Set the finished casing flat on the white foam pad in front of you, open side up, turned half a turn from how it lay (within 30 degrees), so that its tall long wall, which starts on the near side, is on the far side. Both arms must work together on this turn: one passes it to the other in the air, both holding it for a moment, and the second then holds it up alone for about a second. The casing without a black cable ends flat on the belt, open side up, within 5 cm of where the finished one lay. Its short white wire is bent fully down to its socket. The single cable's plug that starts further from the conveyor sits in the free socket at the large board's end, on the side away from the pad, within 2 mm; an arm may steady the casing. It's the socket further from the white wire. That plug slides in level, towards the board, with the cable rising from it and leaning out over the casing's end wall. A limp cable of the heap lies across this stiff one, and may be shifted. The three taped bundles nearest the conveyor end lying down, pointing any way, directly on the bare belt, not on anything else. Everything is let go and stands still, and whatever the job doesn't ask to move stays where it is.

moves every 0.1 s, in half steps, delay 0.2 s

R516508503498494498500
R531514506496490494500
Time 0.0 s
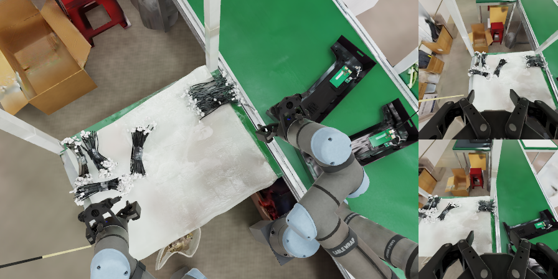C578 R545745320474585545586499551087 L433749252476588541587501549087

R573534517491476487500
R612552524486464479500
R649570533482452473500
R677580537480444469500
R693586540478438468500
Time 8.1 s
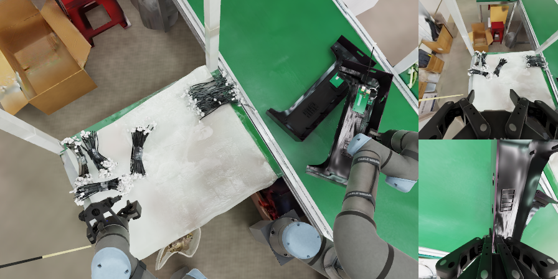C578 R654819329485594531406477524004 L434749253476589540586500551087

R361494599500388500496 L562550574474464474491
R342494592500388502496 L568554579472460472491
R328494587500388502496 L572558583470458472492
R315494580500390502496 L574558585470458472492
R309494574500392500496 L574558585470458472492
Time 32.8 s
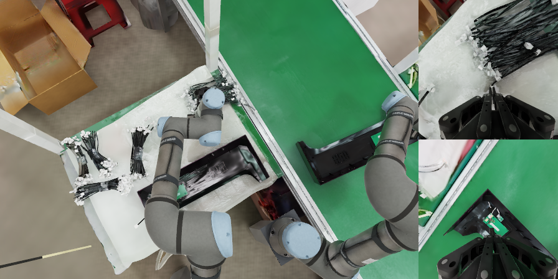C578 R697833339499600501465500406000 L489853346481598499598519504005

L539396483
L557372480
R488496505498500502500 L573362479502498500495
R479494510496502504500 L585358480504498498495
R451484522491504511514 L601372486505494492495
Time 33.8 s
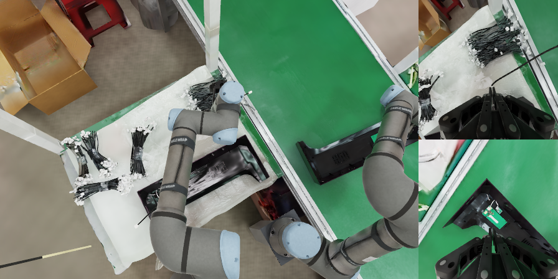C578 R688830343492600495462492408014 L510825343488599501599512508005

R374458557478514530500 L687486534519472453495
R372458558476514532505 L691496538520470450495
R372458558476514532507 L695500540520470448495
R372458560476514532507 L695500540520470448495
R372458560476514532508 L695502540520470448495
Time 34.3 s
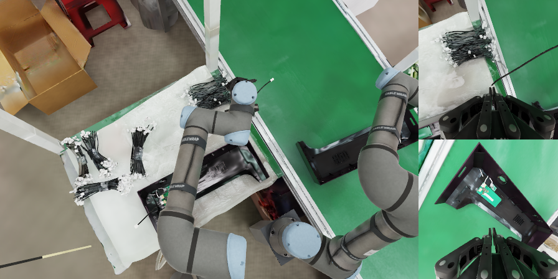C578 R669823352475596485458476413007 L537823348511599511597487522004

R372458560478514532507 L695502538520470448495
R372458560478514530507 L695504538518470449495
R372458560478514530505 L695504538518470449495
R372458560478514530507 L695504538518470449495
R372456560476514532505 L695500540520470448495
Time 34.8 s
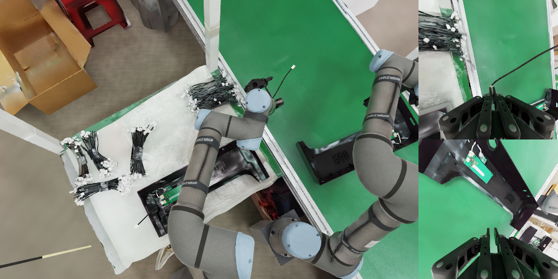C578 R650817361459588477457459420015 L566823354533591524585460534004

R374460557478512530506 L693500538520470448495
R378464553480512530505 L693500538520472448495
R385476547482510523505 L681500535519474453495
R393486540486508521500 L669500532517476455495
R402502529489506515500 L634498524513480465495
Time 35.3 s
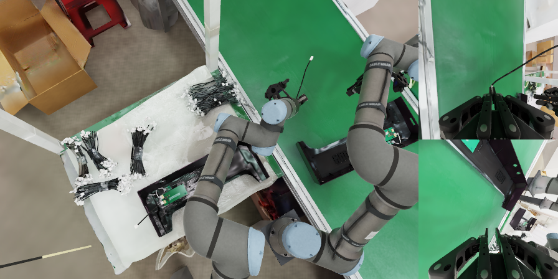C578 R631811370444578471459444428021 L595824361550577540565436541004

R411514523493504511500 L604498518512484471495
R423522514494502506500 L567498511507490481495
R432528509 L541498507505494490495
R448526506 L522498502504496494495
R460520503 L512498501
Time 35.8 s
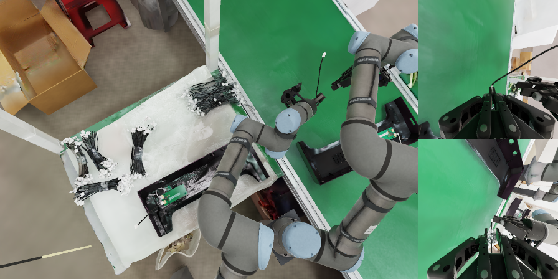C578 R618812373439573469461438432024 L612824364558565549550424542004

R474512502 L506498500
R484506499 L504498500
R492502499
R496500498
hold
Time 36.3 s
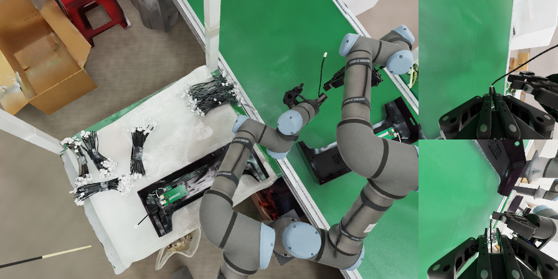C578 R613815374438572469462438432024 L613824364558564550549423542004

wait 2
R496504498500502498500
R494508498
R488518497500504496500
R481526493498504496500
R477530492
R477530490
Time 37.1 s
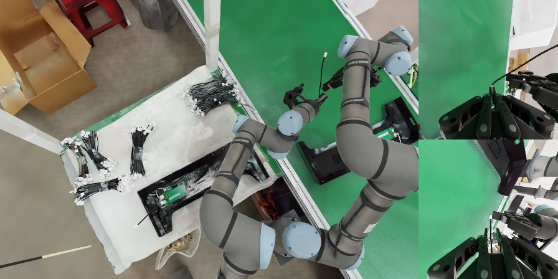C578 R612816373439573469460438432024 L613824364558564550549423542004

R479526492
R483520493
R490514495
R494508496
R498504498500500498476
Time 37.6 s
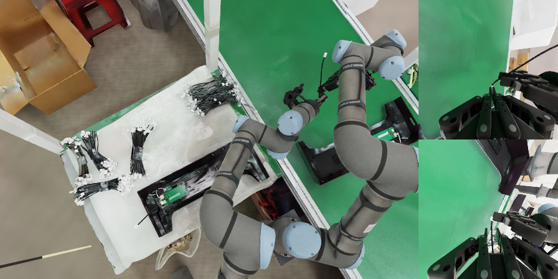C578 R609820372439573469459438433024 L613824364558564550549423542004

R500502500500500498476
R500500500500500498476
hold
R500500500500500500482 L500500500500500500517
L500500498500500500517
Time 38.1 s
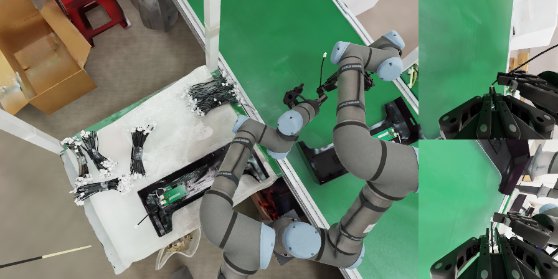C578 R608820372440574469458438433004 L613824364558564550549423542004

L496496496500500500517
L491492493500500500517
L483478485500500500508
L474468478
L474468478
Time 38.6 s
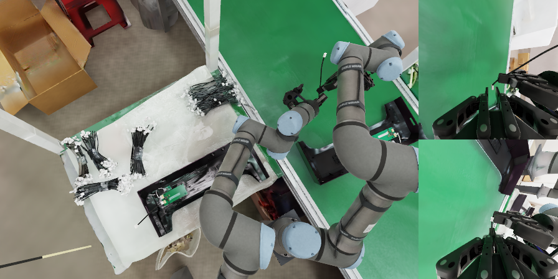C578 R608820372440574469458438433004 L612824364558564550549423542021

L476470480
L483478485
L489484491
L494490494
L498494498
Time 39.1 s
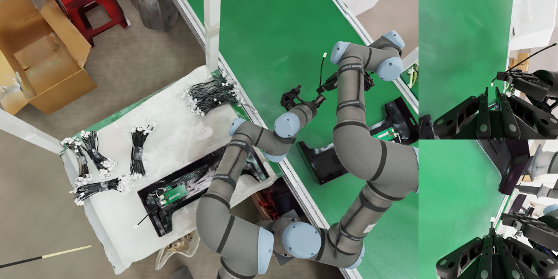C578 R608820372439573469459438433004 L609820361558564550549423542021

L498496500
hold
hold
hold
hold
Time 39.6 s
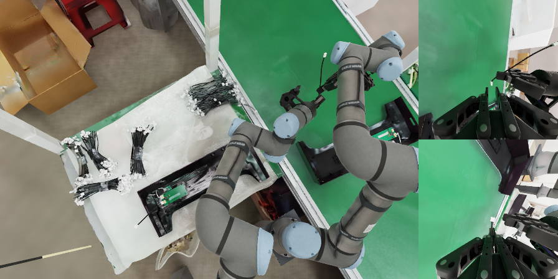C578 R608820372439573469459438433004 L609819360558564550549423542021

hold
L491482491
L481464481
R512494495 L459434457500506502500
R521486492 L441410434502512504500
R553470480500502498496 L445432410505538512500
R578456468500504498496 L452464389509562519500
R609458462499522490496 L467504374514586525494
R631462458497538482497 L478534365518602529494
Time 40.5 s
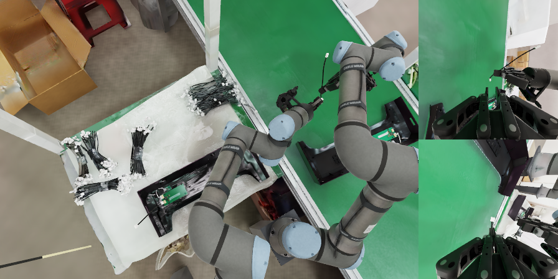C578 R612819371440573469458438434004 L602809352561565546555424536021

R651480457494562470496 L486552361520614531490
R663496458491578463496 L490560358520618533490
R671506457491590457496 L489566356520622533492
R675514457491596455496 L489568356520622533493
R677516457490600453496 L489568356520622533493
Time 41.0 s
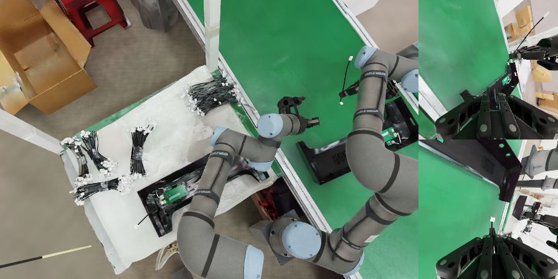C578 R633816365443581483434443450004 L599815332566573516575434492012

R679518457490602453496 L491568356520624533494
R679518457488604453496 L489568356521624535493
R681518456488604451497 L489568356521622535494
R681518456488604451497 L490574370518612531493
R681518456490604451497 L493582384516600529494
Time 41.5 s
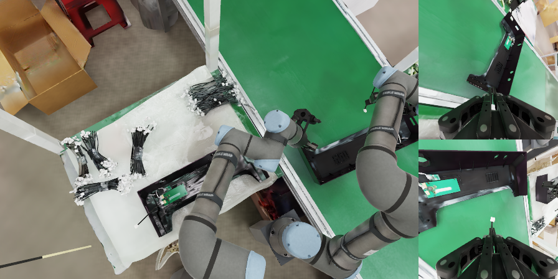C578 R660819359462593503407462496004 L598825311552584486563451439006

R681518456490602451497 L500596416510576521500
R681518456490602451497 L508606443507556516500
R669522459491596455497 L514604469503534510500
R659526460491590457497 L519602487502520506500
R634540466493576464497 L524578498500510504500
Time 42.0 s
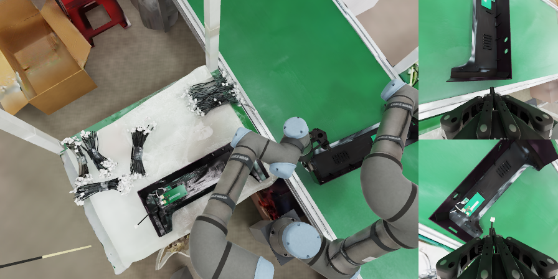C578 R688822353492599510412488547004 L598838297533591474536463414000

R614550471494564470497 L527558506
R585564482496546478497 L527536508
R561576487497532486497 L525522510
R540586495497518492497 L521514507
R526594498498510496497 L514510505
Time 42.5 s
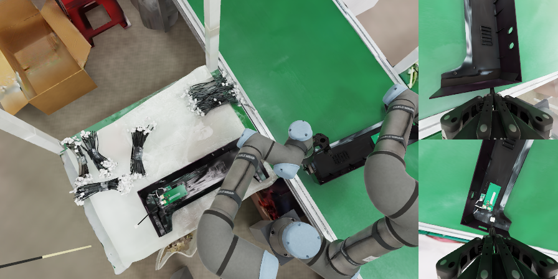C578 R706829349511599506433503574004 L601847298530591473533463413000

R516592501 L510508501
R512588501 L506506500
R508570499 L504506500
R506556500 L502506498
R502536498 L502506498
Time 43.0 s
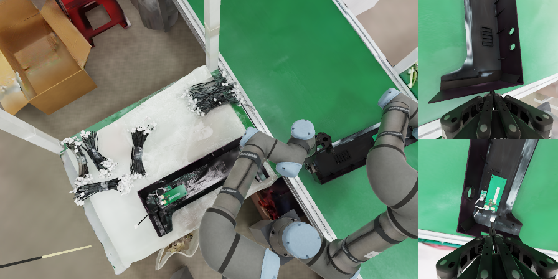C578 R709842349513599505436505577004 L603847299530591473533463413000

R502522498 L500504498
R500512498
R500508498
R500504498
R498504498
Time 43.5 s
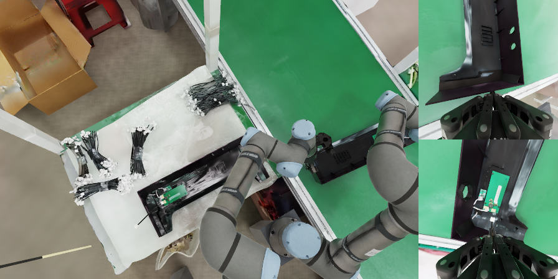C578 R710846349513599505436505577004 L603848298530591473533463413000

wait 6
R502500500
R502504500
R502510500502498500497
R504516500
R504522500
R504526500502498502497
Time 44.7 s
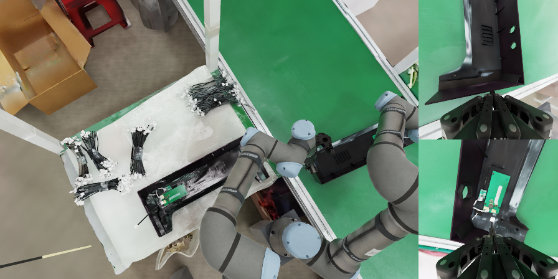C578 R710847349513599505436504577003 L603848298530591472533463413000

R502524500
R502520500
R500514498
R500508498
R500506498
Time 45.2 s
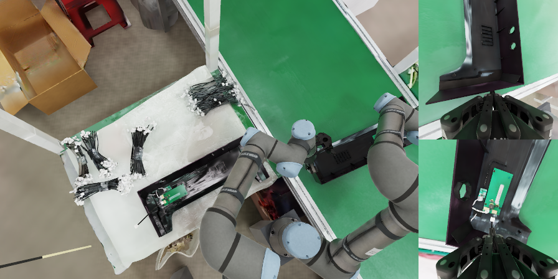C578 R710850349512599506435503576003 L603848298530591473533463413000

R498504498
R496502496
R494502496
R492500495
R490498495
R488496495
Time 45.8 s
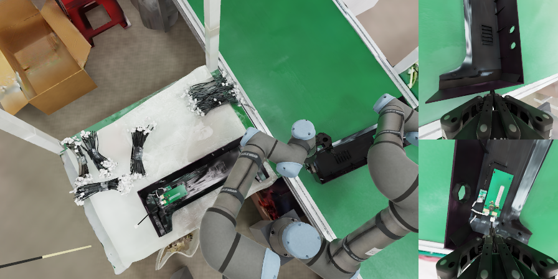C578 R709851348512599506435503576004 L603848298530591473533463413000

R486496495
R486496495
R486498495
R488500497
R490500497
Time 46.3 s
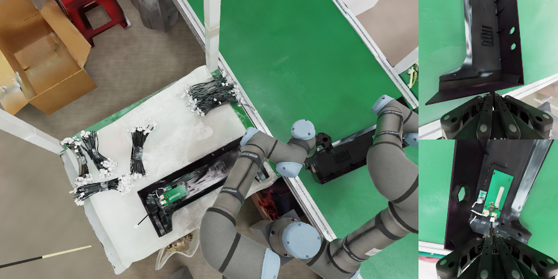C578 R708851348512599506435503576004 L603848298530591473533463413000

R492498499
R494498498
R494500498
R494500500
R496500500
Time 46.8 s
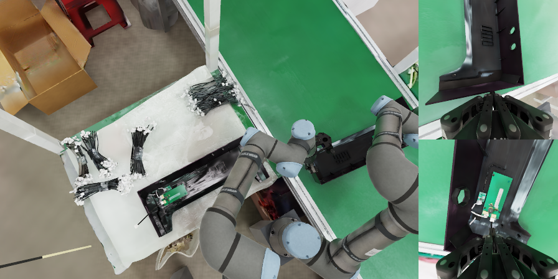C578 R708851347513599506435503576004 L603848298530591472533463413000

R498500502
R502500504
R504500504
R504500504
R504500504
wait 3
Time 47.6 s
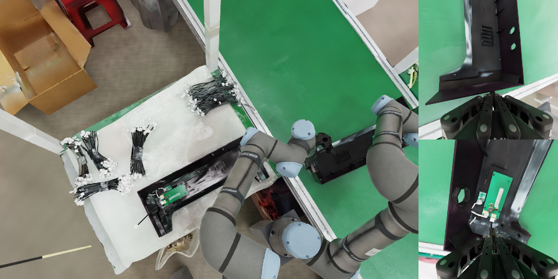C578 R708851348512599506435503576004 L603848298530591473533463413000

hold
R500498502500500500514
R500498502500500500509
R500498500500500500509
R500498502500500500509
R500498500500500500507
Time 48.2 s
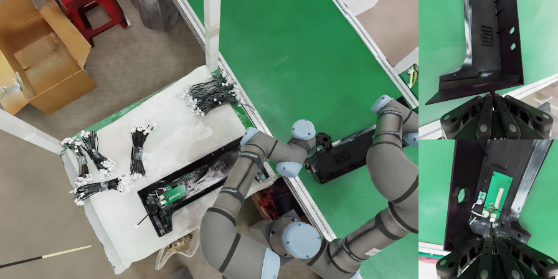C578 R708851348512599506435503576006 L603848298530591473533463413000

hold
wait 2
R496494498 L490498497
R494488498 L479492492
R483474493 L451456494
R475460490 L426418497
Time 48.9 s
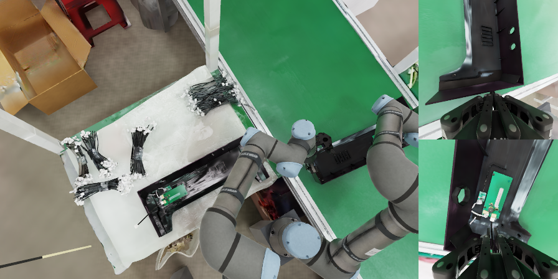C578 R708851348512599506435503576013 L603848298530591472533463413000

R461430485 L400376503
R449406482 L380346507
R432368479 L364336504502492502514
R418338476 L353332497502486504500
R392334478500510500500 L340346482503474508511
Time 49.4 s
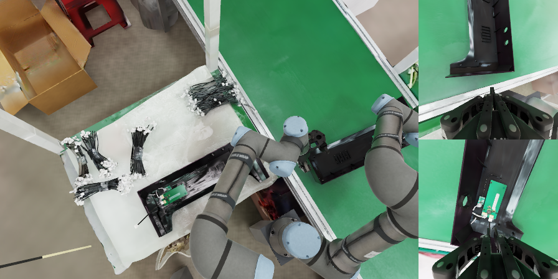C578 R703841346512599506435503576013 L590832298530591473533463413000

R370340480500518502500 L331360468503464512511
R336374482502534502508 L320380447503448516512
R308406486502548504508 L308398432505436520508
R287438490502560506513 L302412420506426522522
R271458493502568506513 L295422413506418524523
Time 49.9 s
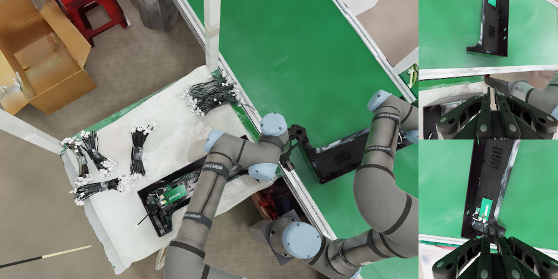C578 R684818344512599505443502582013 L565811294529593479550467420011

R263472494502574506515 L293428407506414526527
R257478494502576506510 L290432403506412526524
R255482494502578506514 L290432401508412525527
R255484494502578506511 L290434401508412525524
R253484494503580508514 L292432399508416525525
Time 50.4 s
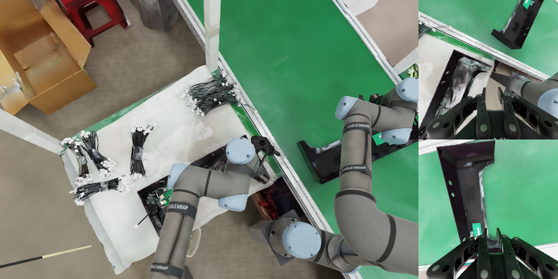C578 R649812344510599503476500597028 L535799281523597494582478448043

R253484494503580508511 L294432399506418526522
R253484494503580508514 L296432393504426524521
R253484494501578508511 L299430391504430522519
R253484494500578506514 L303428384501438518516
R253484494500578506511 L305426380501446516514
